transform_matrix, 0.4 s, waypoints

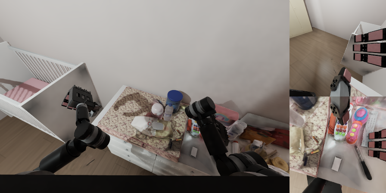R 515 -436 83, 71 -41 -57, -69 -24 -68, 103, tips -34 88 163, 30 194 214, 27 219 188, 26 242 161. L 525 384 278, 40 -9 -91, -39 -92 -8, 61, tips -24 -98 158, -22 -160 172, -29 -182 148, -27 -201 120. Base. Camera 111 -2 862, 68 -1 -73, 0 -100 1
right matrix: -0.143 -0.687 0.713 0.515 -0.878 -0.244 -0.411 -0.436 0.456 -0.685 -0.568 0.083; gripper: 0.103; thumb: -0.034 0.088 0.163; index: 0.030 0.194 0.214; middle: 0.027 0.219 0.188; ring: 0.026 0.242 0.161
left matrix: 0.830 -0.391 0.398 0.525 -0.390 -0.917 -0.088 0.384 0.400 -0.083 -0.913 0.278; gripper: 0.061; thumb: -0.024 -0.098 0.158; index: -0.022 -0.160 0.172; middle: -0.029 -0.182 0.148; ring: -0.027 -0.201 0.120
base: 0.000 0.000 0.000

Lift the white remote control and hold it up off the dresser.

right matrix: -0.136 -0.683 0.717 0.509 -0.881 -0.249 -0.403 -0.438 0.454 -0.686 -0.568 0.083; middle: 0.027 0.218 0.188
left matrix: 0.830 -0.391 0.398 0.525 -0.390 -0.917 -0.087 0.384 0.399 -0.083 -0.913 0.278; thumb: -0.025 -0.098 0.158
